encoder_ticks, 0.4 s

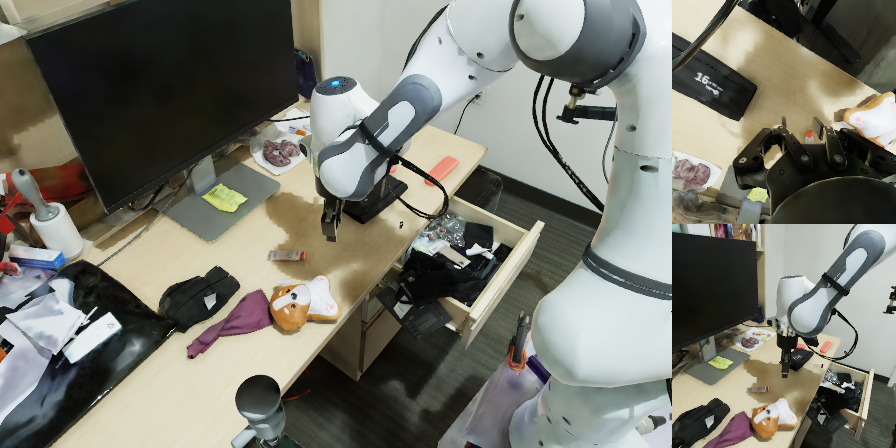R joints -37 26 29 -126 -23 149 -24, 548 -73 69, 1 0 -100, -55 83 -1, 50. Camera 44 445 830, 48 -50 -72, -72 -69 0
1622,2345,2372,609,1782,3746,1777,50

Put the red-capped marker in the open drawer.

1732,2426,2375,735,1754,3678,1815,50
